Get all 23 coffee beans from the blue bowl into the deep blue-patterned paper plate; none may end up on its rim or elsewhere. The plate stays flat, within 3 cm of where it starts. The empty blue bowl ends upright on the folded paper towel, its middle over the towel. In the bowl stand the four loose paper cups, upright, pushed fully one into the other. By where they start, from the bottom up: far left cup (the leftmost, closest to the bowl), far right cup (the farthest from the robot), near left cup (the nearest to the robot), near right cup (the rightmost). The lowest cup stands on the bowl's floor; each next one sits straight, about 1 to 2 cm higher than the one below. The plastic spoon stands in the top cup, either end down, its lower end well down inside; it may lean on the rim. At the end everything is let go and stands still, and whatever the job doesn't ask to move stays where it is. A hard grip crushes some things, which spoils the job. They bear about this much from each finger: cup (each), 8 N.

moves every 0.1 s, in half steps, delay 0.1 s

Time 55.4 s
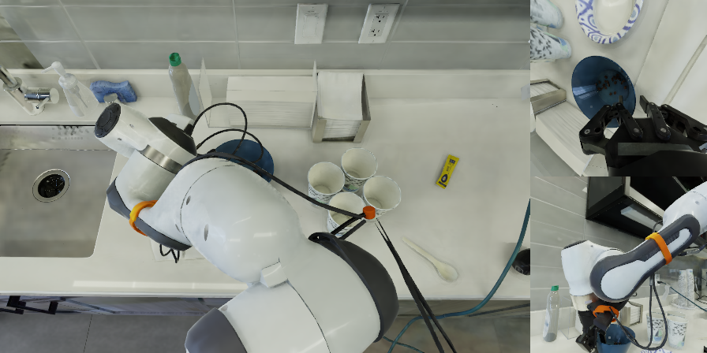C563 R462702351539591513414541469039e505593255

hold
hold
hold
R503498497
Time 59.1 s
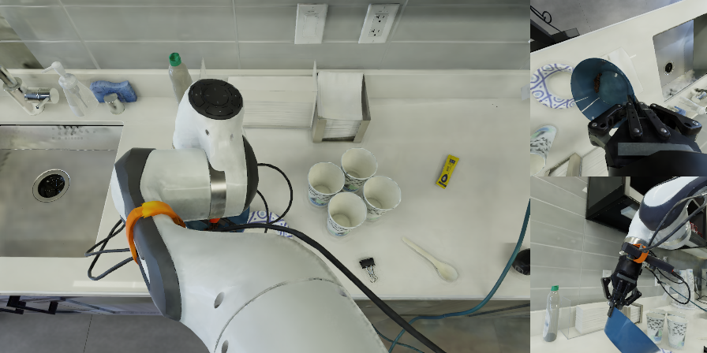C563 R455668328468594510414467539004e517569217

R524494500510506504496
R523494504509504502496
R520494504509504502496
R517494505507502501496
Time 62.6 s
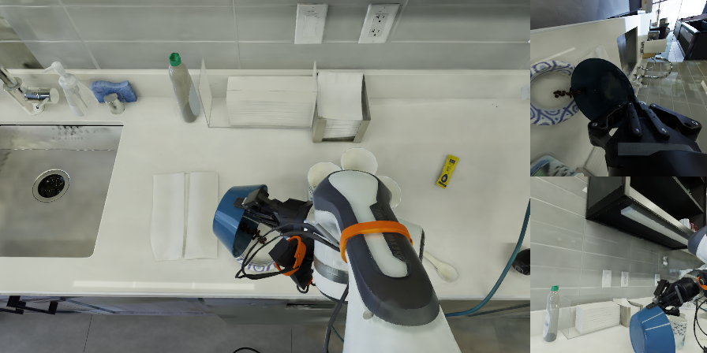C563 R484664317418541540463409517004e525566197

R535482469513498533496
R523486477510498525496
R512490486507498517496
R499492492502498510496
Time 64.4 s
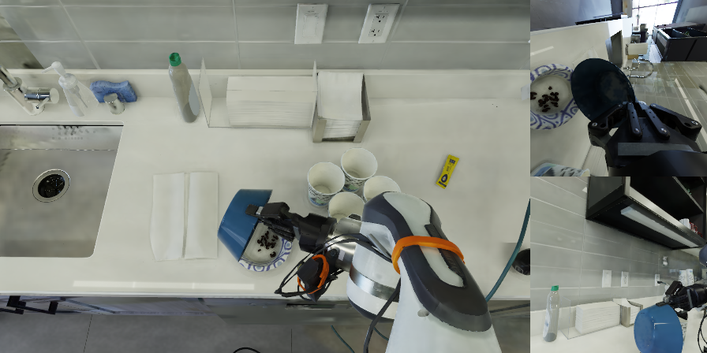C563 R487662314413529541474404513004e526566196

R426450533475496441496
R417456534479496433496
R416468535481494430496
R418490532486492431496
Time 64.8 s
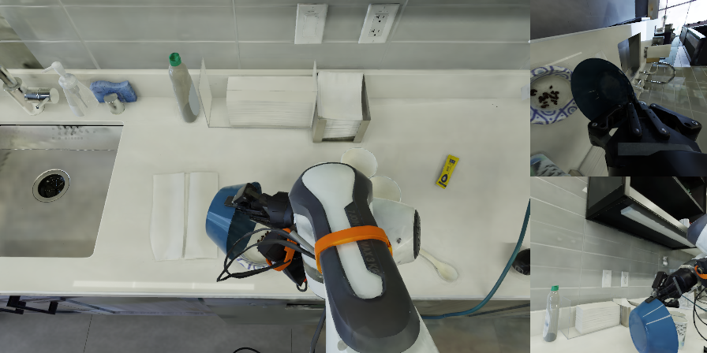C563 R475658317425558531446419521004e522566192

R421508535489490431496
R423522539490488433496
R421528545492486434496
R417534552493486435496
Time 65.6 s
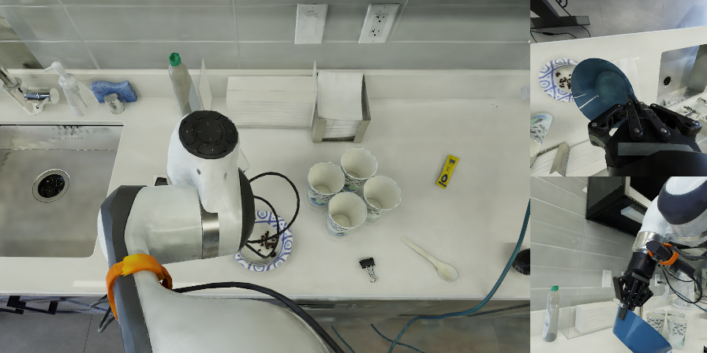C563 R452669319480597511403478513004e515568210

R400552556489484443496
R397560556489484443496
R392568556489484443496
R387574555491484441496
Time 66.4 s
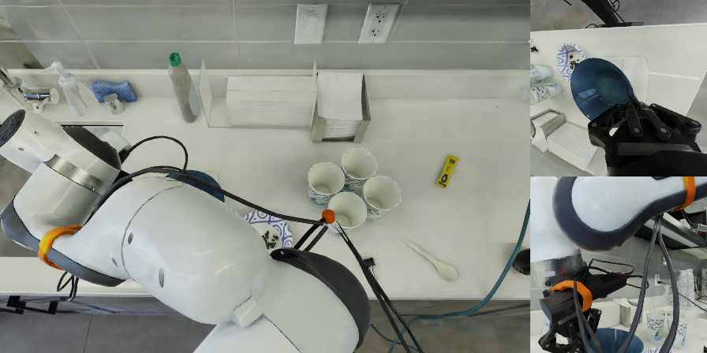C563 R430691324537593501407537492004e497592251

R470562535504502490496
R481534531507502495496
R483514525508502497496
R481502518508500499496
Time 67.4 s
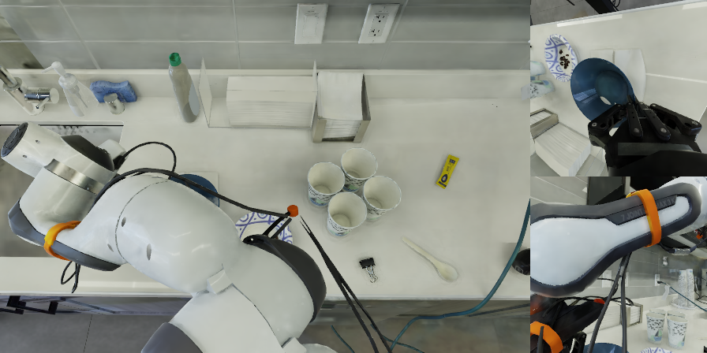C563 R428700328540592500409540492004e490602257

R488500508
R493500505
R499498504
R503498503
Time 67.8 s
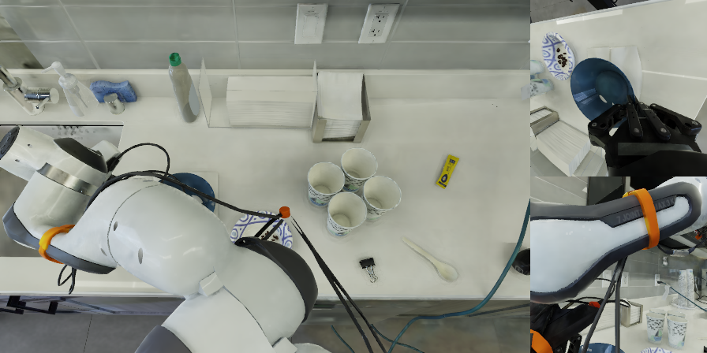C563 R426701329541591502409541493004e489603256

R504498501
R504498498
R503498497
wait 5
R503498497500498500528
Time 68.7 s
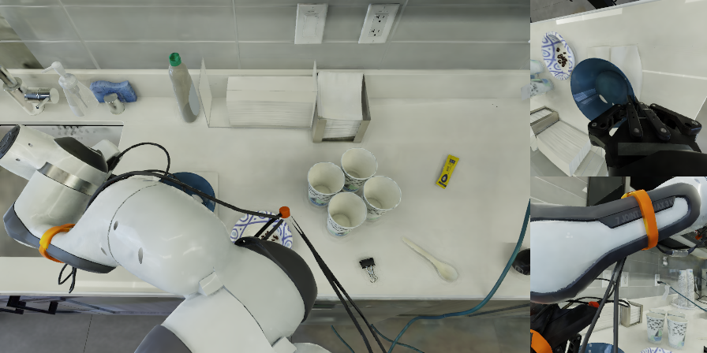C563 R426701329541591502409541493004e489604256

R501498498500498500528
R501496498500498500526
R501496498500498500517
R489468498500498500508
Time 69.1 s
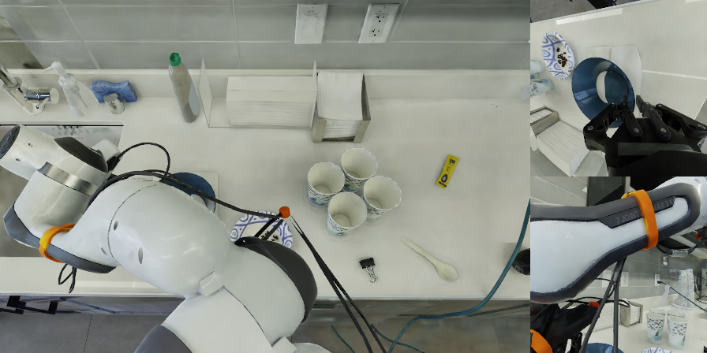C563 R426701329541591502409541493032e489603256

R477440496
R476398497
R476368500499500502500
R530378508498500506500
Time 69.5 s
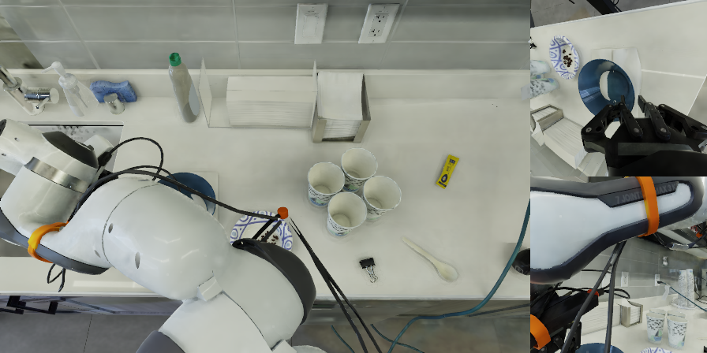C563 R424690329542591503409542494032e490601255

R580400512495500509500
R636444518495502512500
R673478519495502512500
R685500517497502513500
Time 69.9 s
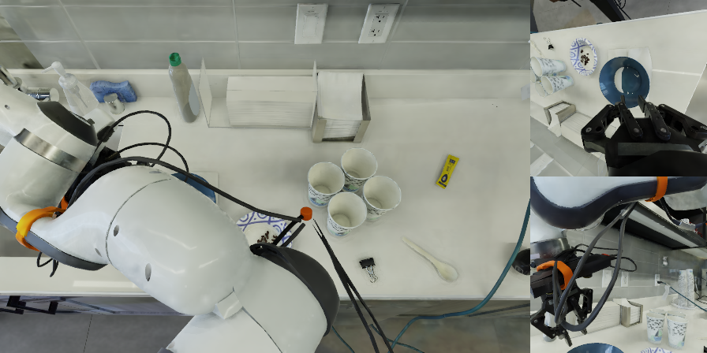C563 R438676333539592502408539496032e497592250

R686510510497502513500
R683506504498500514500
R679502503501500514500
R676492506502500515500
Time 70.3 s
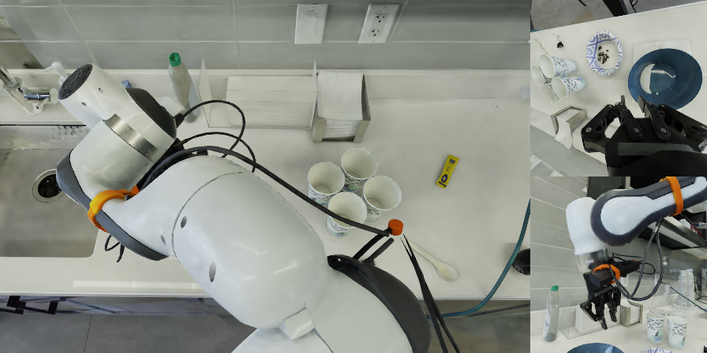C563 R467678337535594499406535497032e511582244

R675486507502500515500
R672480510502500515500
R669476513502500515500
R665476515504500517500
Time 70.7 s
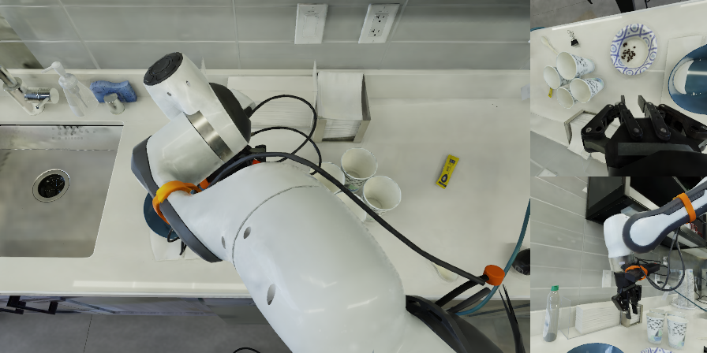C563 R496675340531595497405531499032e519576236

R661476520504500517500
R624508516504500514500
R589540514505498512500
R537544509505496510500
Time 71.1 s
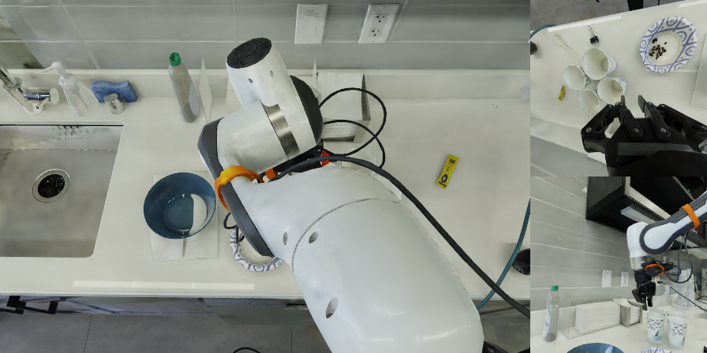C563 R520674342527596497404528502032e524573231

R505532507503496508500
R489514509505496507500
R487504515505496507500
R485500517505496507500
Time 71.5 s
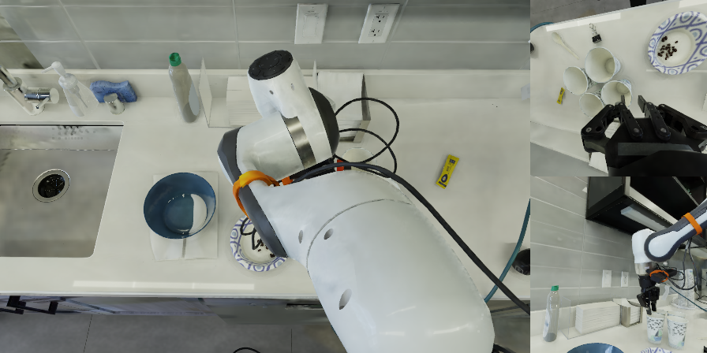C563 R522679341527596496404527501032e525573231

R487500515505496507500
R489500512503498505500
R493502508
R496502505
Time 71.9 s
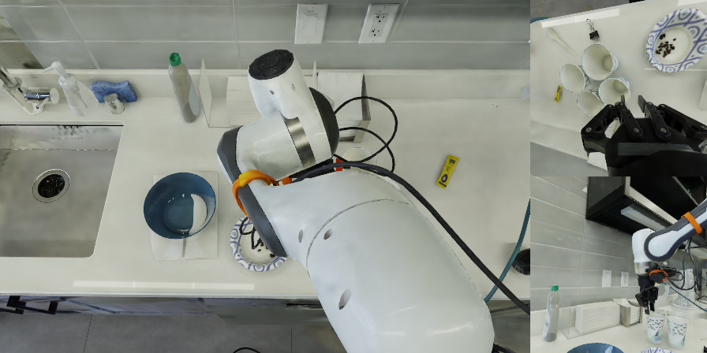C563 R520678342525597499403525501032e525573231

hold
hold
hold
hold
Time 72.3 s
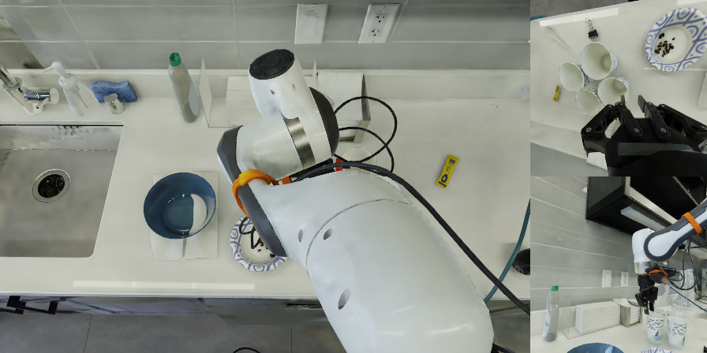C563 R520678342524597499403524501032e525573232

R506518500
R511536499
R514552499
R517562499
R518558500
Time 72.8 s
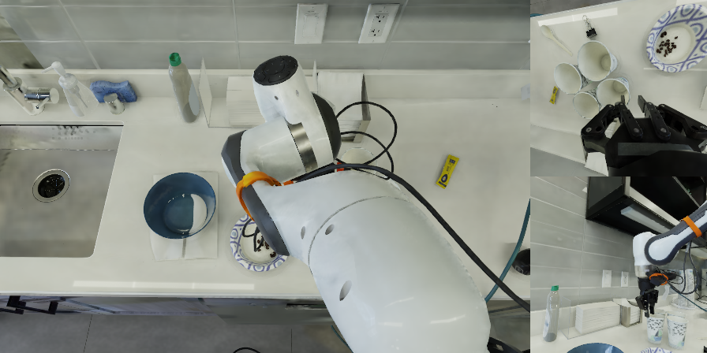C563 R521684342523597498403523501032e525574233

R517550502
R514530502
R511514502
R509502502
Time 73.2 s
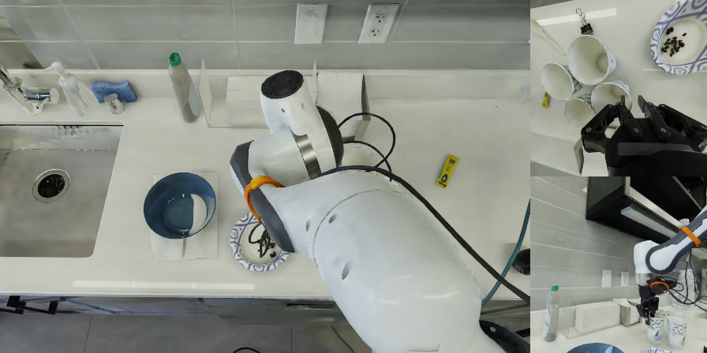C563 R522691342522598498402522500032e526575236

R509498502504500495500
R509496502504500495500
R507498501
R505498497
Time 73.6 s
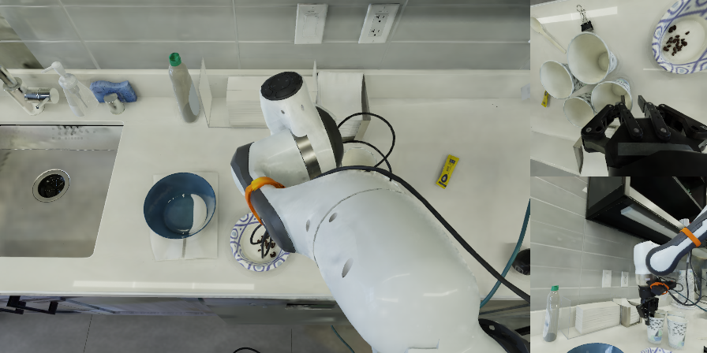C563 R523691343523597499403523499032e526575236

R504498495
R503498497
R501496496
R500496497
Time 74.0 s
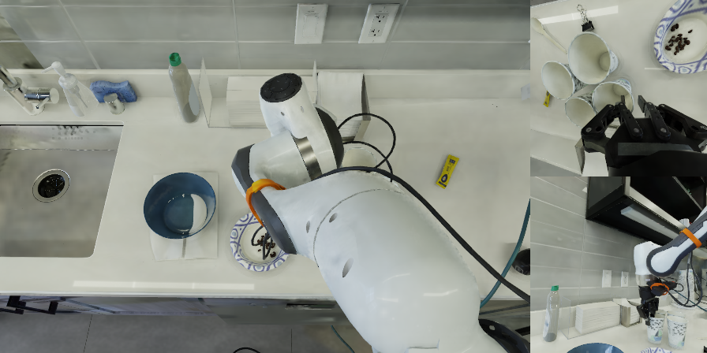C563 R524691343524597499403524501032e526575236

R497496497
R497496497
hold
hold
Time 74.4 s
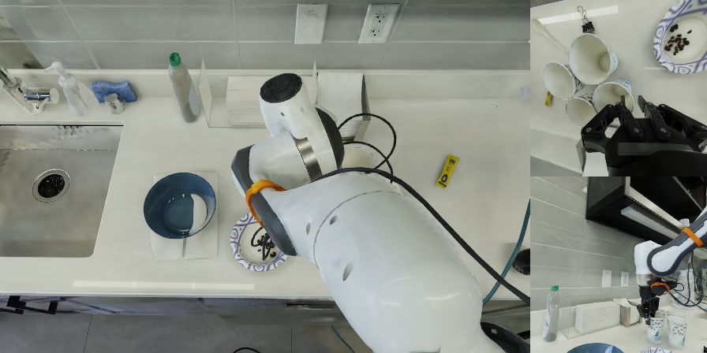C563 R523690342524597500403524501032e526575235

hold
hold
hold
R502502501500500494476
R502500501499500489476
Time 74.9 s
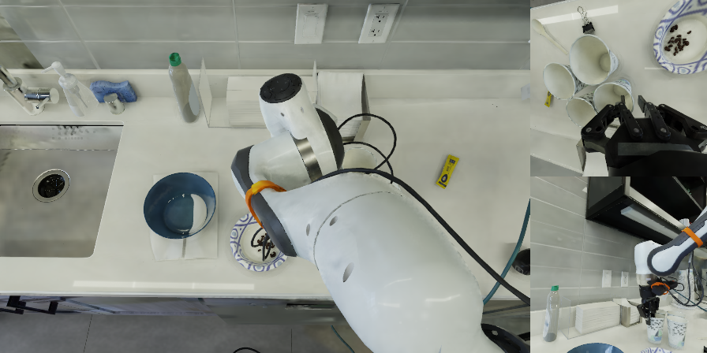C563 R524690342524597500403524501028e526575235

R504500501499500477479
R503500500498500472488
R501500498497502468500
R503502500495502466500
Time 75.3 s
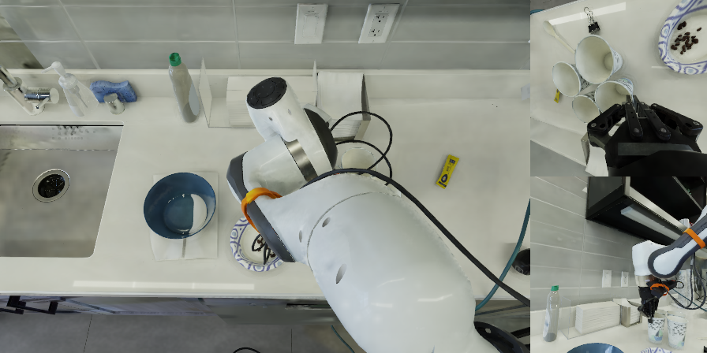C563 R525689342535594501406535500007e525575235

R506498502494502465500
R509494508495502463500
R509490514497504468500
R508488515495504472500
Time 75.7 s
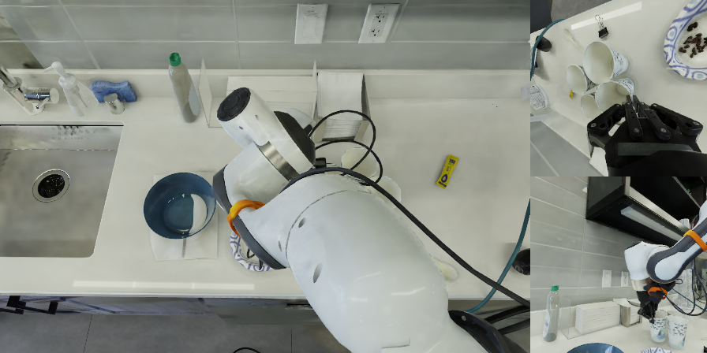C563 R525688341550586501414550500007e523576237

R505478515497504479500
R502468515496504483500
R484450512496502502500
R464434511495502517500
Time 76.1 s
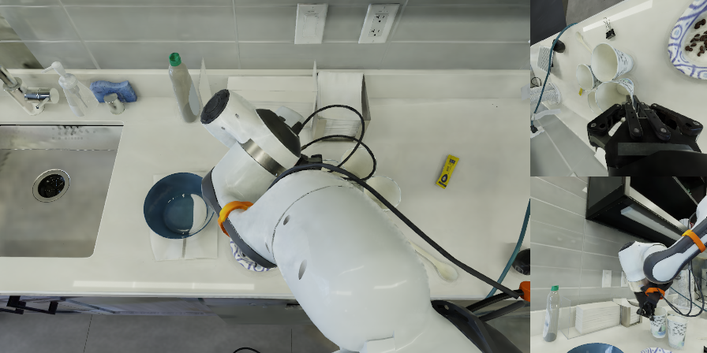C563 R525685342556583501417556501007e521576237

R419428498494502524500
R382424486494500524500
R348432476494498519500
R328446471492496515500
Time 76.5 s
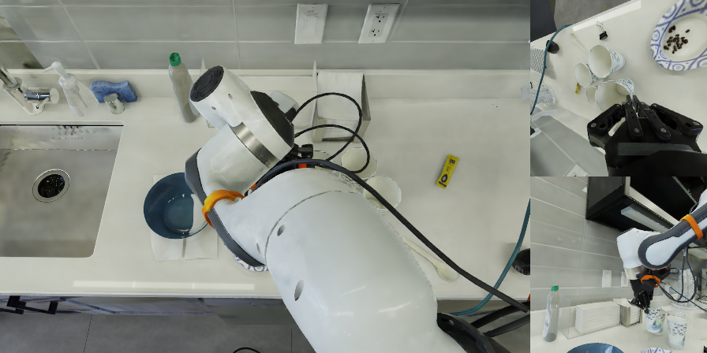C563 R512675342547588502411546503007e519575234

R322456469491498511500
R322462471492502509500
R324466476492504509500
R323470480491504511500
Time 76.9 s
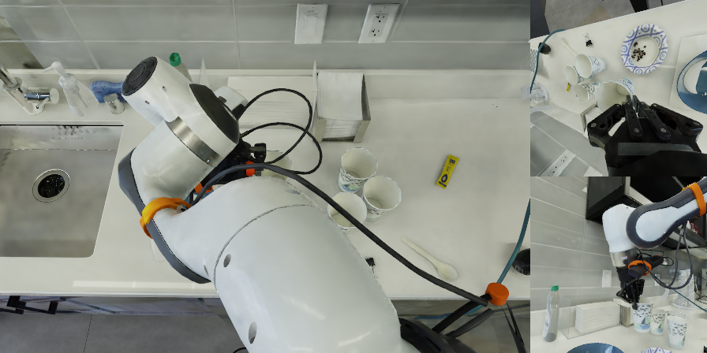C563 R485667337543590504410543501007e514575233

R320478483491504511500
R319484484491504511500
R316500485491504511500
R316516485491506511500
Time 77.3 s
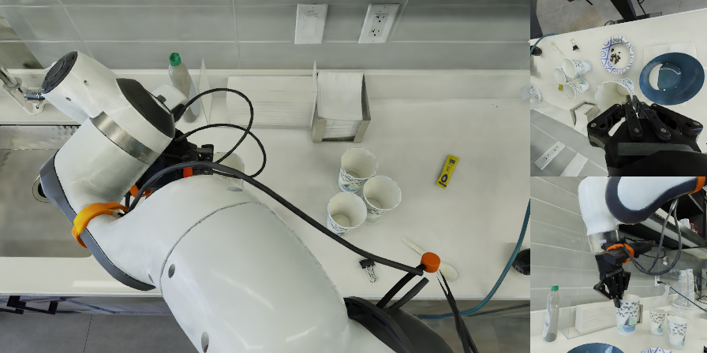C563 R460663333539592505408539500007e508578237

R339530486489506509500
R360540489488506508500
R410534496488504505500
R451524502490504502500
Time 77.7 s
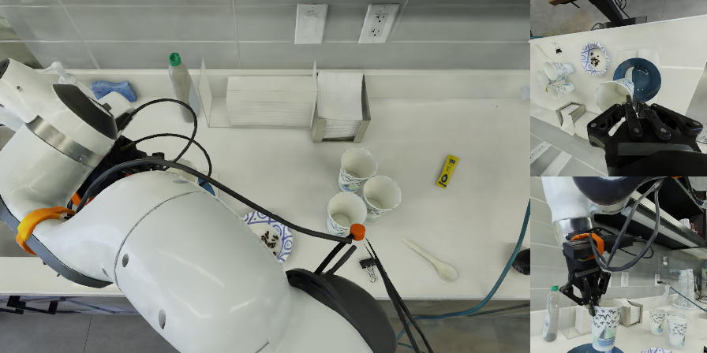C563 R438666330535594504406535500007e501584243

R479512506492504501500
R492504503493504499500
R494502500493504499500
R496504499493504499500
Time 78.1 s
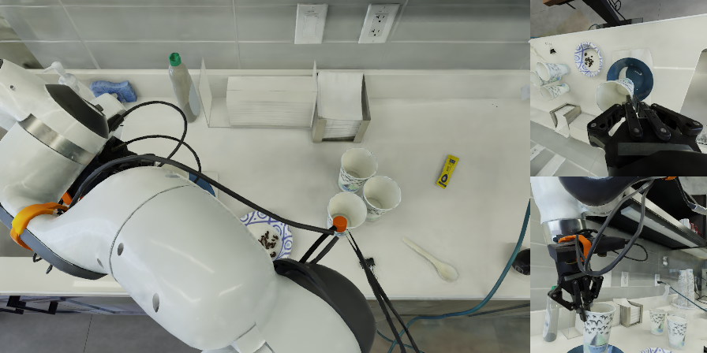C563 R437667331534594503406534501007e498587246

R493506499493502499500
R491508498
R491504498
R496502499
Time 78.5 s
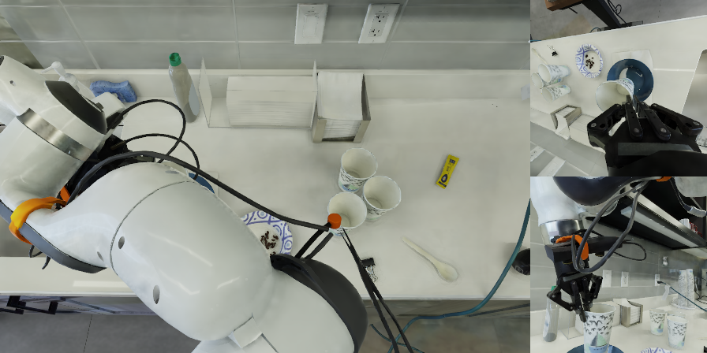C563 R436668331535594500406535501007e497588247

hold
R503496500
R506496500
R504498498
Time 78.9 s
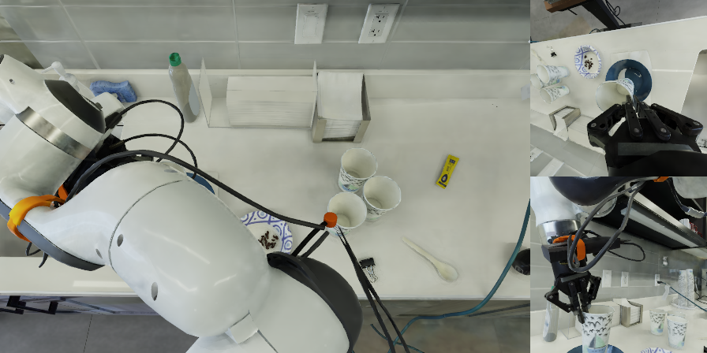C563 R435668331534594500406534501007e497589248

R504498498
R504498498
R504498498
R503520497
R503544497
R501568496499498502500
R497586500
R495584503
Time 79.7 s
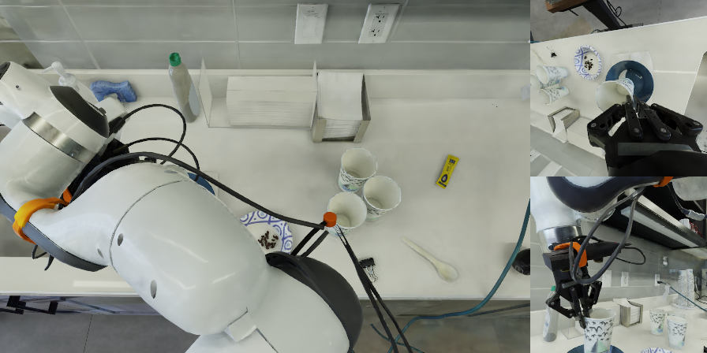C563 R436673330535594498406535500007e497590248

R493576505500500506500
R493562505
R493550505503502505500
R493542505505502504500
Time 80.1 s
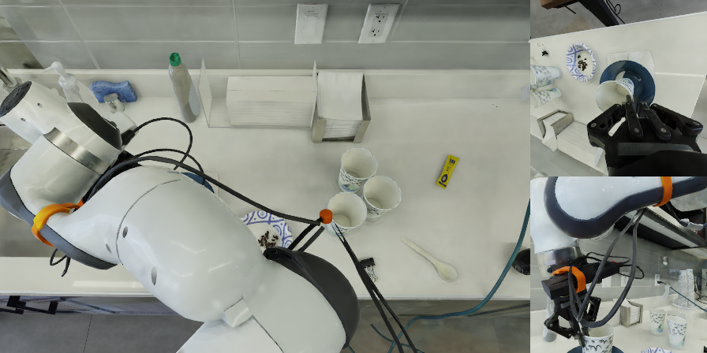C563 R436683330535594497406535498007e496591250

R493540505505504504500
R493532505505504504500
R493524505505504504500
R492518506505504504500
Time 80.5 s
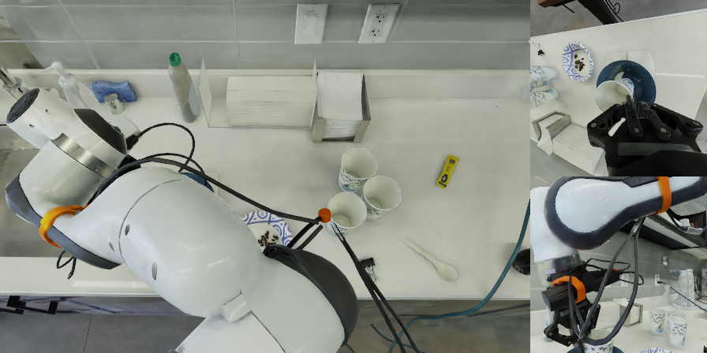C563 R437686330535594497406535498007e496592250

R492514506505504504500
R492512506505504504500
R492512506505504504500
R495512503505504504500
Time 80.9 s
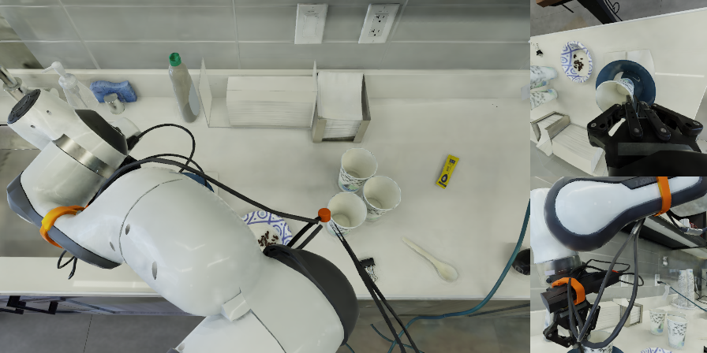C563 R436686330534594497406534499007e496592251

R497510503
R500506500
hold
hold
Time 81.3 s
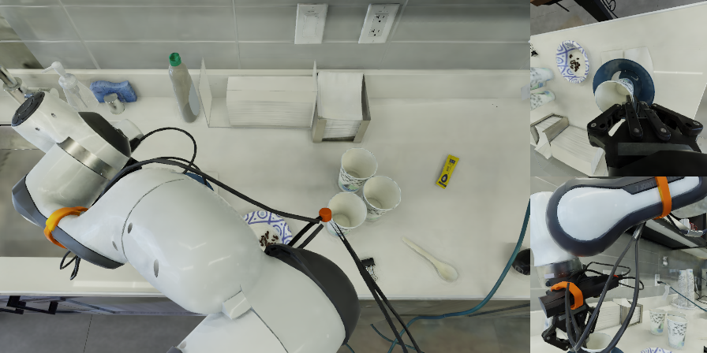C563 R436688331533594498405533501007e497592251

hold
hold
hold
R502496501
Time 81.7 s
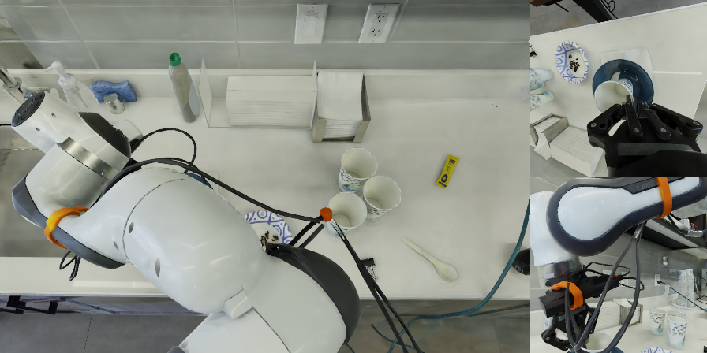C563 R435688330532595498405532501007e497592251

hold
hold
R503498500501498498524
R503498500501500498524
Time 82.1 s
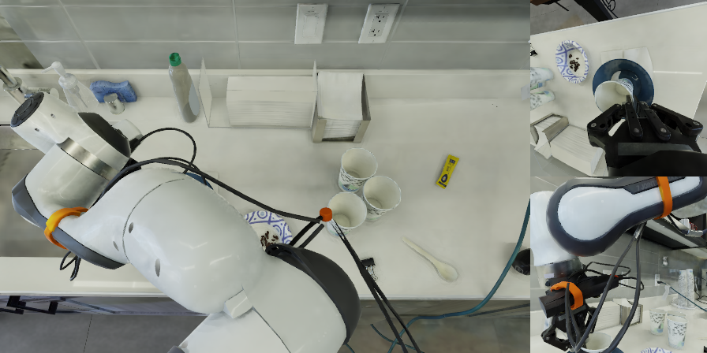C563 R435688331533595498405533501010e497592251

R501498498500500500521
R501496498500500500513
R490468499
R482440500
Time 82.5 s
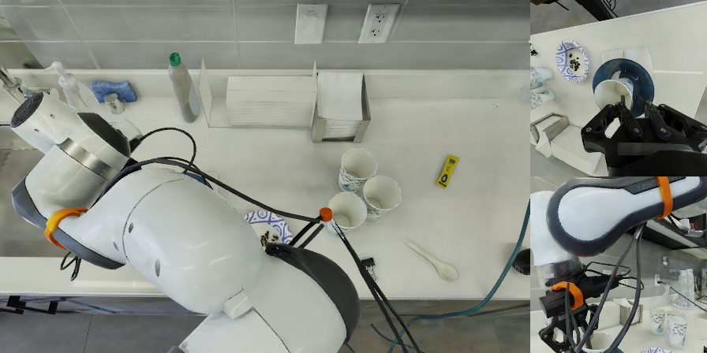C563 R435687331533594499406533501032e497592250

R492408503
R506386505
R559394512496496499500
R606412516493494502500
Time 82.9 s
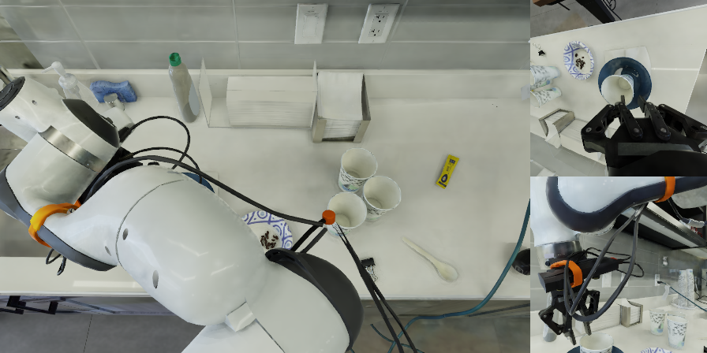C563 R436674333533594502406533502032e499589248

R647442520492492503500
R674464520490492505500
R681488518492492506500
R677502517493490508500
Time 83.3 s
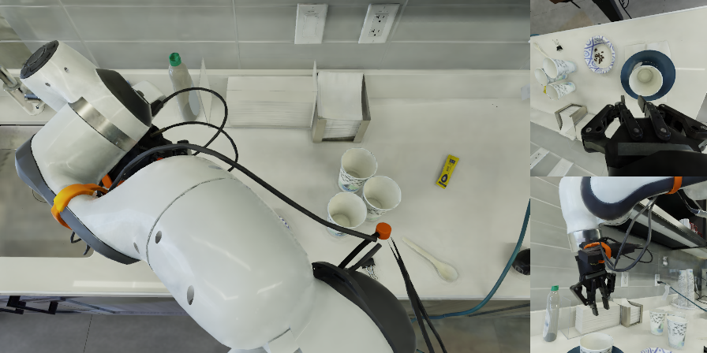C563 R459666338532595501405532501032e507582243

R672512513496490507500
R668514512498490509500
R665512512498490509500
R662510512498488509500
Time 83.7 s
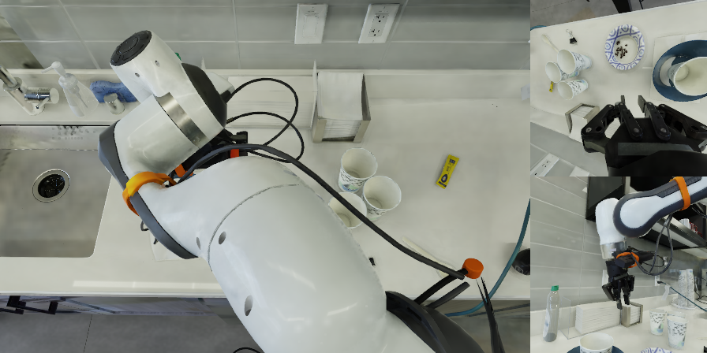C563 R486668343531595501405531499032e516576237

R661508517498488509500
R659508520496488510500
R657508521498490511500
R656510526498490511500
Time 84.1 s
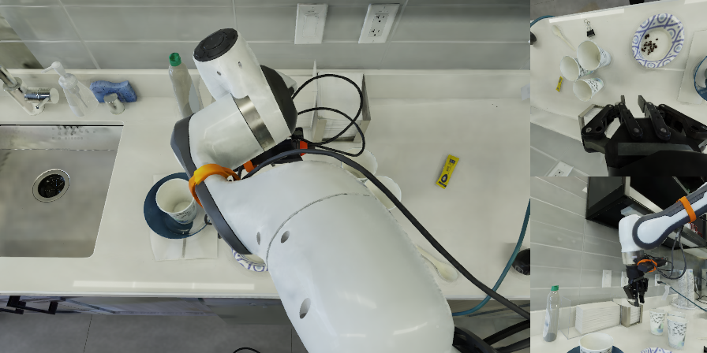C563 R513669346529596501404529496032e522574233

R653514529499488510500
R649518530499488510500
R612538524501490508500
R578560521499492507500
